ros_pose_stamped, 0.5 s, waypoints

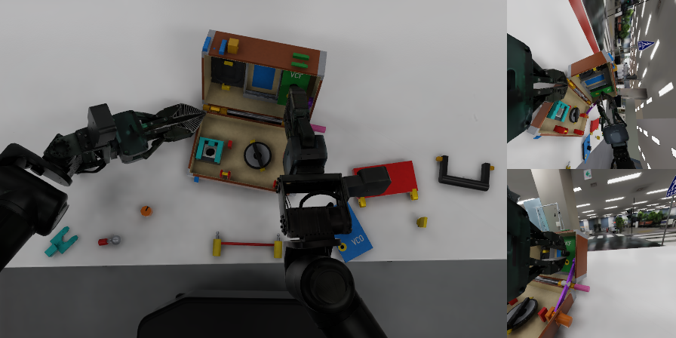R 571 -77 99, 92 11 -38, -38 6 -92, 16. L 544 93 36, 40 -86 -32, -91 -42 -1, 0. Camera 303 -1 843, 17 -1 -98, 2 -100 2
right_pose: {position: {x: 0.5714, y: -0.0766, z: 0.0993}, orientation: {x: -0.589, y: 0.584, z: -0.348, w: 0.437}}
right_gripper: {position: 0.0159}
left_pose: {position: {x: 0.5444, y: 0.0933, z: 0.0364}, orientation: {x: 0.683, y: -0.440, z: 0.494, w: 0.309}}
left_gripper: {position: 0.0000}

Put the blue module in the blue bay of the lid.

right_pose: {position: {x: 0.5731, y: -0.0771, z: 0.0962}, orientation: {x: -0.588, y: 0.588, z: -0.345, w: 0.436}}
right_gripper: {position: 0.0000}
left_pose: {position: {x: 0.5386, y: 0.0962, z: 0.0247}, orientation: {x: 0.693, y: -0.439, z: 0.482, w: 0.307}}
